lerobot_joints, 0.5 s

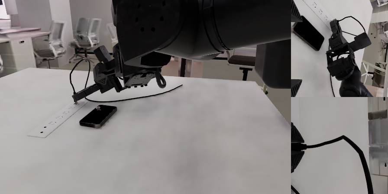R joints -65 -8 100 -59 -94 -12 -52, 680 7 37, 88 -1 -47, -2 -100 -1, 15. L joints -73 95 -87 -120 64 9 -34, 414 223 190, 39 -75 -53, -89 -46 -1, 99. Camera 242 768 362, 19 -91 -37, -98 -21 0
{"right_j1.pos": -64.8, "right_j2.pos": -8.3, "right_j3.pos": 100.0, "right_j4.pos": -59.5, "right_j5.pos": -93.9, "right_j6.pos": -11.9, "right_j7.pos": -51.9, "right_grip.pos": 14, "left_j1.pos": -72.8, "left_j2.pos": 95.3, "left_j3.pos": -87.1, "left_j4.pos": -120.5, "left_j5.pos": 63.9, "left_j6.pos": 8.8, "left_j7.pos": -34.5, "left_grip.pos": 92}

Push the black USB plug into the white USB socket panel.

{"right_j1.pos": -62.3, "right_j2.pos": -7.5, "right_j3.pos": 97.3, "right_j4.pos": -57.0, "right_j5.pos": -90.9, "right_j6.pos": -10.9, "right_j7.pos": -50.3, "right_grip.pos": 0, "left_j1.pos": -72.8, "left_j2.pos": 95.3, "left_j3.pos": -87.1, "left_j4.pos": -120.5, "left_j5.pos": 63.9, "left_j6.pos": 8.8, "left_j7.pos": -34.5, "left_grip.pos": 93}
